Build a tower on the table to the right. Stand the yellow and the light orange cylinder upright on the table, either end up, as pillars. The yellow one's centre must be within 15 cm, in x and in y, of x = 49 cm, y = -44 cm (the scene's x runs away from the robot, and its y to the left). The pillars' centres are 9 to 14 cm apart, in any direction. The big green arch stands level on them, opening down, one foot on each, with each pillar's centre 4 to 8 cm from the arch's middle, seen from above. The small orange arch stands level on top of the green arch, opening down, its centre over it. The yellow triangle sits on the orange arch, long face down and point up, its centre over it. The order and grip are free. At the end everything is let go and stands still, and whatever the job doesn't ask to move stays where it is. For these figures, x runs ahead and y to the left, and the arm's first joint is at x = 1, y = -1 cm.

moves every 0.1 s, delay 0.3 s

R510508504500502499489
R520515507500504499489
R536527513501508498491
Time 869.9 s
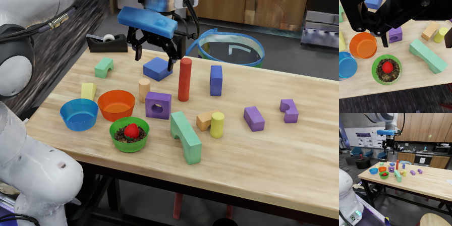C540 R490676502490599496409493542089e421606411

R548537517501511497500
R560546521501513496500
R567551524500514495500
R570553526500515495500
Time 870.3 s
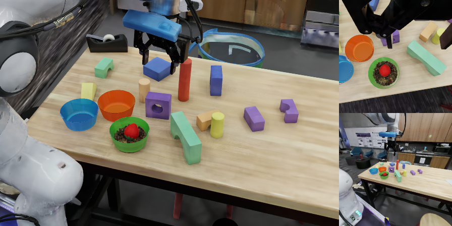C540 R494680504491600497411493545077e424605414

R572553527500516495500
R568552527500516496500
R563550526501515496500
R552545523502513497500
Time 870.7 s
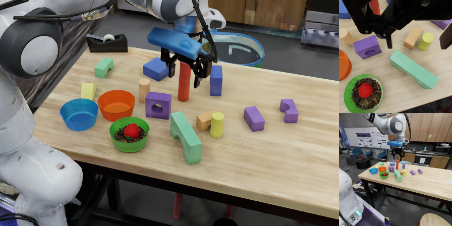C540 R512695509495600498417497556077e432605427

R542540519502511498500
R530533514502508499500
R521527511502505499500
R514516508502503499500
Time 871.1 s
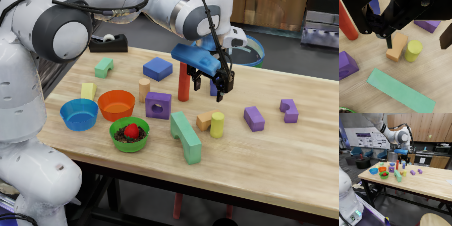C540 R529711515499600498425500566077e442608441

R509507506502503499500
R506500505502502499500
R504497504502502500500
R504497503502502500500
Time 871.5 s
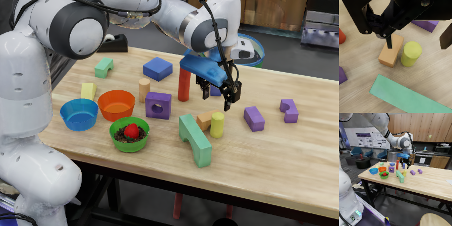C540 R534720518500600498428501569077e447611448

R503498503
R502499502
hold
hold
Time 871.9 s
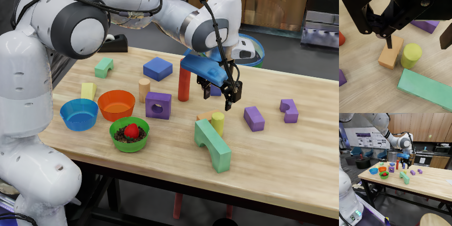C540 R535720518500600499428501570077e448611448

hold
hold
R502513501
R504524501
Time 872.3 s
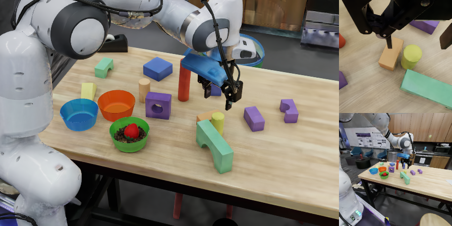C540 R535719519500600500429500570077e448611448

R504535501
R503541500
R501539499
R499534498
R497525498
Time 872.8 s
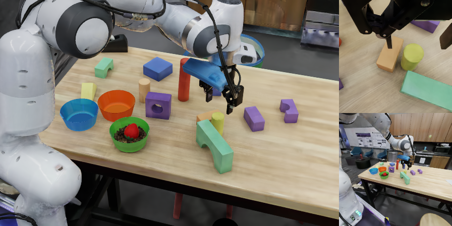C540 R537725520500600500430500571077e450613451

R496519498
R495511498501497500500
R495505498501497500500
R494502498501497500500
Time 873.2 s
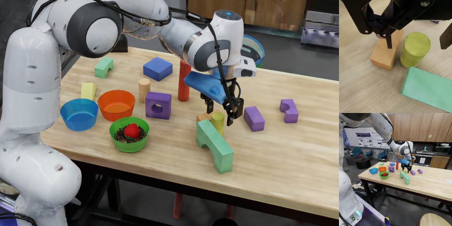C540 R538736520500600499431501572077e453616455

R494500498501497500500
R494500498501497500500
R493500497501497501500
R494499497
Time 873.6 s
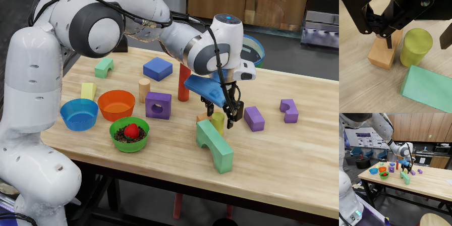C540 R538738520501600499431501572077e454616456

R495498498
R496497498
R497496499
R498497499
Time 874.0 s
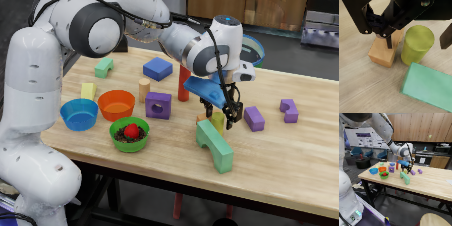C540 R537738520500600499430501571077e454616456

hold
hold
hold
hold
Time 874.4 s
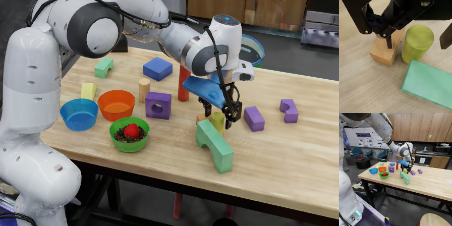C540 R537737519500600500429500570077e453616455

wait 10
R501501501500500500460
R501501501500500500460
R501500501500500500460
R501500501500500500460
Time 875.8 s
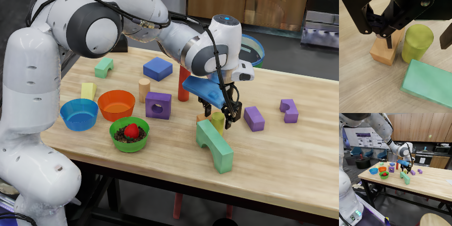C540 R536737519500600500429500570077e453615455

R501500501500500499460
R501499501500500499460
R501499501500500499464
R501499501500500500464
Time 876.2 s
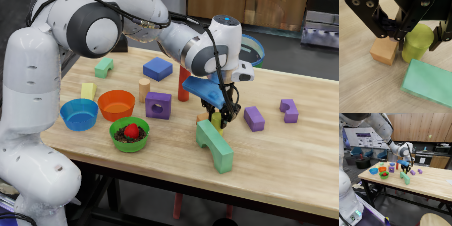C540 R536738519500600500429500571040e453615455

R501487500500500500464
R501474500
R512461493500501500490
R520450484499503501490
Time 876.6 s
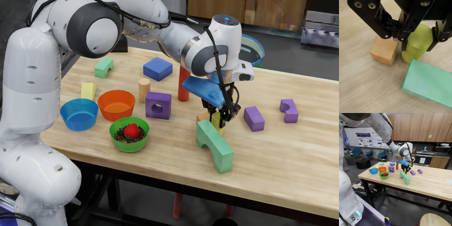C540 R537737519500600500429500571036e453615455

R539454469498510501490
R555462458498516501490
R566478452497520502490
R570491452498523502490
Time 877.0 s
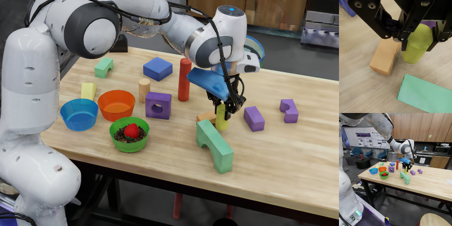C540 R541729519501600502431499572036e453615453

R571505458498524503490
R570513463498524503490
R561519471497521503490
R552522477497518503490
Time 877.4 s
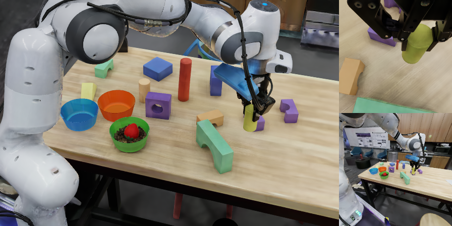C540 R561720505502600502445499584036e458616452

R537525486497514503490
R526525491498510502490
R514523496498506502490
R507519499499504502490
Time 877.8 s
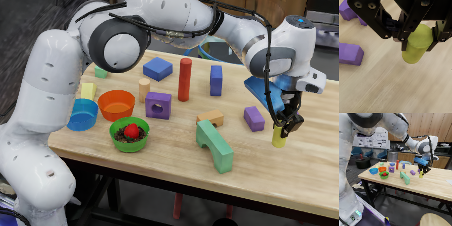C540 R579726495502600502462499593036e469624455

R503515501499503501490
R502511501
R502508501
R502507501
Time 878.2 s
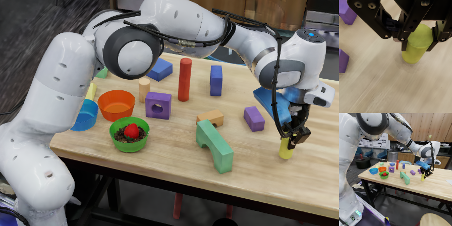C540 R584734493500600500467500594036e475630458

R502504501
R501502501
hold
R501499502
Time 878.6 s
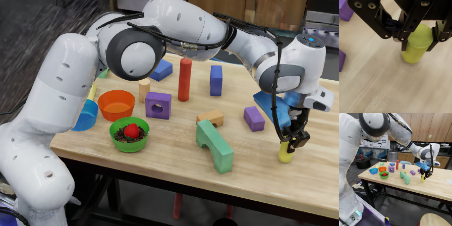C540 R584737493500600500467500595036e476632459

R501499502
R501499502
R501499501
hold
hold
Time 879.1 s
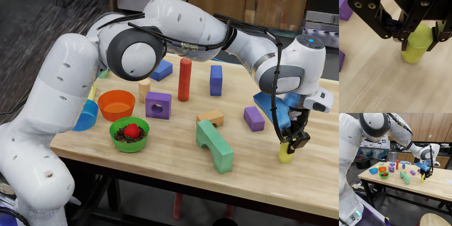C540 R584738493500600500468500595036e476632459

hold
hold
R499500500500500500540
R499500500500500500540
